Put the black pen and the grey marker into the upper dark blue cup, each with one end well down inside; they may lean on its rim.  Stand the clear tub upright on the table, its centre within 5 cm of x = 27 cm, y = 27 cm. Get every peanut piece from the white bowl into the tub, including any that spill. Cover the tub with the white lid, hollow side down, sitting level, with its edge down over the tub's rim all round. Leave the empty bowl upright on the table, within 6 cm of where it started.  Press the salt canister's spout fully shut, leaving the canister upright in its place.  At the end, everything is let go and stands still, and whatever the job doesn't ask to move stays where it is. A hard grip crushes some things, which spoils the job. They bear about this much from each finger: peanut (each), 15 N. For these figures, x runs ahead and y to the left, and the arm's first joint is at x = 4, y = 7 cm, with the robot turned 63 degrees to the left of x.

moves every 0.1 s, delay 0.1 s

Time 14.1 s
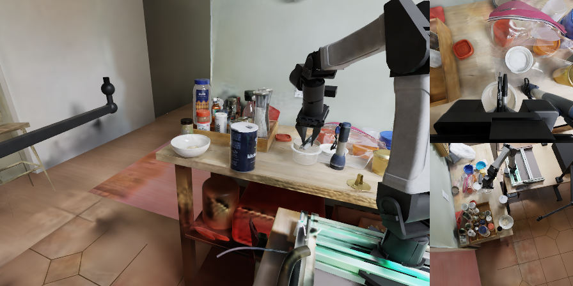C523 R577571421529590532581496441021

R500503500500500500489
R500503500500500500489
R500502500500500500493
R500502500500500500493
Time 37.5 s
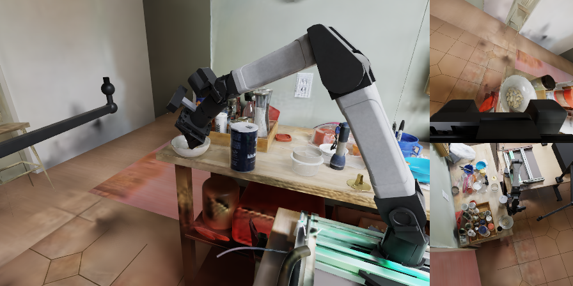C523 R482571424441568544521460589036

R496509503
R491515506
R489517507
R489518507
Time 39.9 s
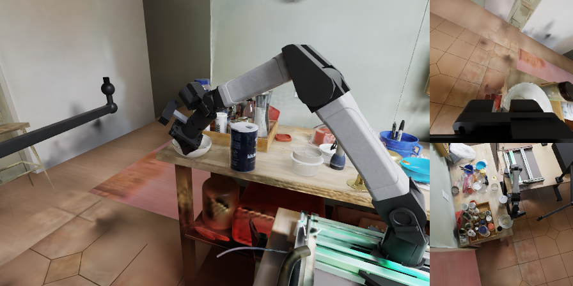C523 R475582428441569543519461590004

R500498502
R500498501
R500498501
R501498501
R500498501
R500498501
R500498501
R500498501
R500498501
R501484500
R502471499
R507449495501501500497
R511428491501502500497
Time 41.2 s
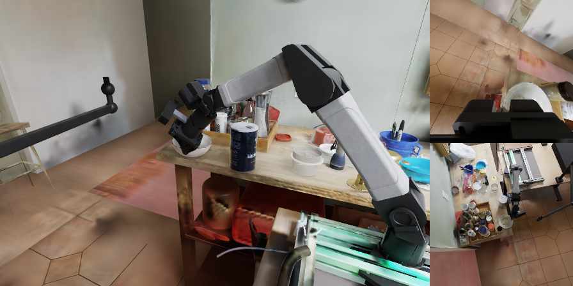C523 R475580428442570542520462590004

R516410487502502501497
R520394483503503502497
R522384479504504503497
R523383475504505504497
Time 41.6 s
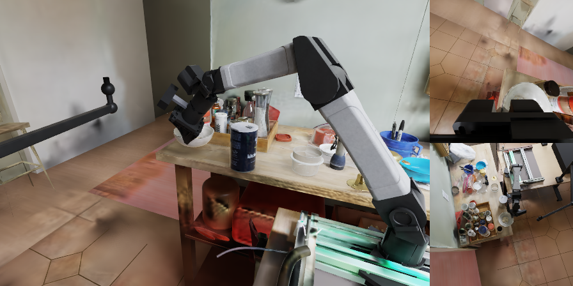C523 R477564426444571542522463590004

R528396465504509502497
R534414456502513500497
R541434444499520498497
R544445437498526497497
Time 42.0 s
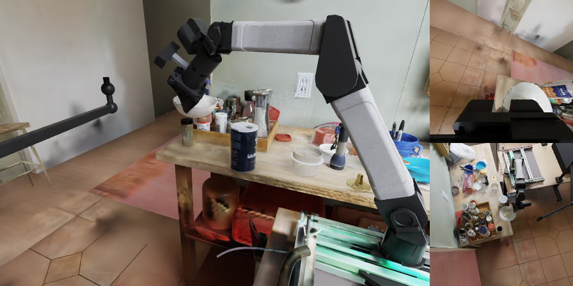C523 R480540417446567550532461587004

R549453441498531499497
R554455449500534502497
R561459467500536505497
R567465481500538507497
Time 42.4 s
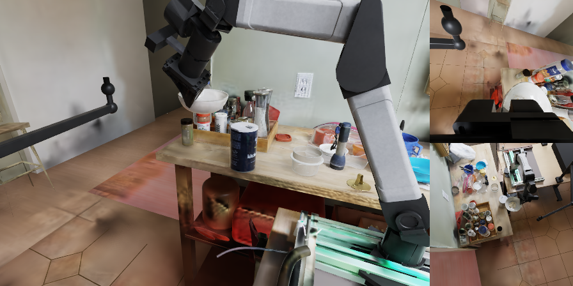C523 R485531399458569560553465577004

R572476495499537508497
R573486502497536508497
R573493509496534510497
R572493516497534513497
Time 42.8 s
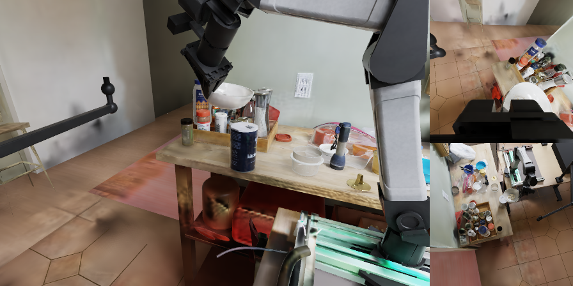C523 R500528399472567569578474557004

R571493519498533515497
R564489521499532518497
R558488522500530520497
R555488522501529520497
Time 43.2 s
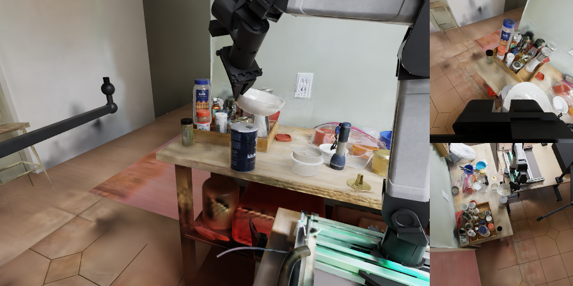C523 R520530406487568572595488528004

R552492518500527521497
R548495515499525522497
R541499510499520525497
R535501507500517528497
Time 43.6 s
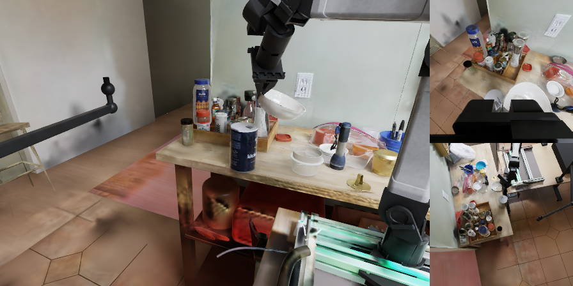C523 R536532414497567574600505499004

R527503502501512531497
R519503500502509534497
R512503499504506536497
R508502500506504538497
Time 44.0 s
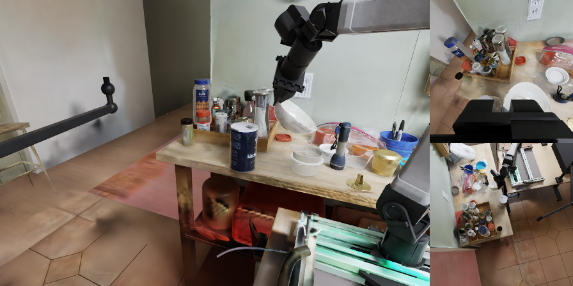C523 R547540415492568573594530482004

R499495499506500530497
R492486499506498521497
R486477499507496514497
R487478497507496511497
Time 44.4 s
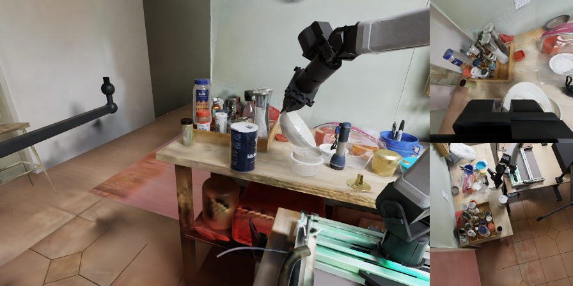C523 R550543417484564575585548478004

R492482494505497508497
R494485492504497506497
R496489493503497504497
R497494495501498502497
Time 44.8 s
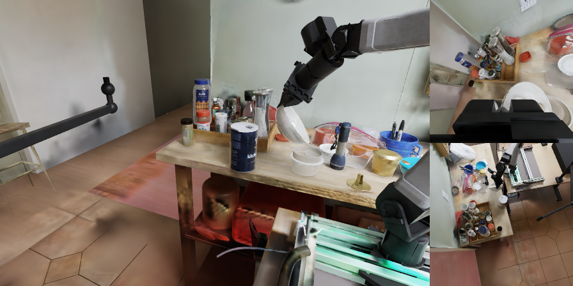C523 R548539416478559578583554482004

R498501498
R499504499
R500505499
R500505499
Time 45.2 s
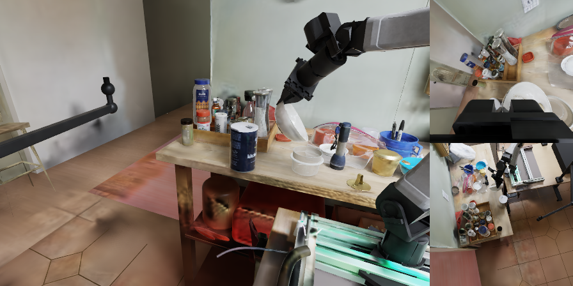C523 R548538416477558578582555483004

R500504499
R500503500
R501503500
R501503500
R501503500
R501503500
R507503499501500507497
R512503499503500515497
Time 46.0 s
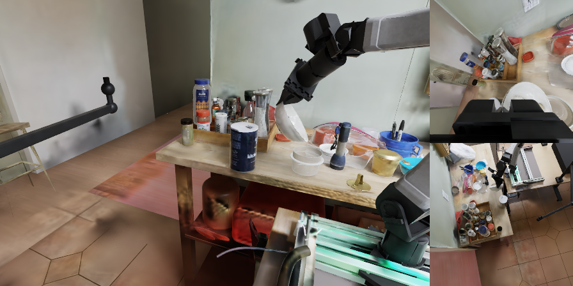C523 R547539415476559577582555484004

R516501497505500522497
R517489498509500525497
R510475500513498526497
R506468501515497526497
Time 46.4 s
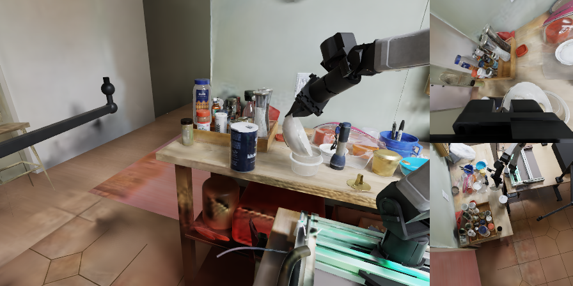C523 R555546413470555577570568479004

R506469500515496525497
R508472498513496523497
R509473497513496522497
R509472496512496521497
